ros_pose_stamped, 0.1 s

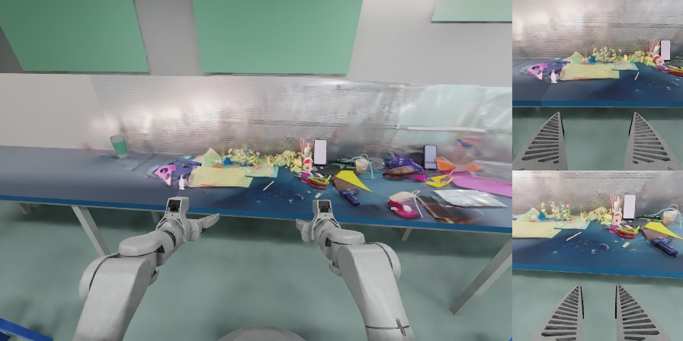R 447 -163 89, 83 0 -56, 0 -100 0, 56. L 438 225 129, 88 -8 -47, -9 -100 0, 119. Base. Camera -117 25 636, 87 0 -50, 0 -100 0
right_pose: {position: {x: 0.4469, y: -0.1627, z: 0.0891}, orientation: {x: 0.884, y: -0.001, z: 0.468, w: 0.001}}
right_gripper: {position: 0.0558}
left_pose: {position: {x: 0.4381, y: 0.2255, z: 0.1287}, orientation: {x: 0.856, y: -0.039, z: 0.516, w: 0.023}}
left_gripper: {position: 0.1186}
base: {forward: 0.0000, left: 0.0000, turn_left: 0.000}

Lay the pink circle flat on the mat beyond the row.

right_gripper: {position: 0.0562}
left_pose: {position: {x: 0.4381, y: 0.2254, z: 0.1286}, orientation: {x: 0.856, y: -0.039, z: 0.516, w: 0.022}}
base: {forward: 0.0095, left: -0.0023, turn_left: 0.000}
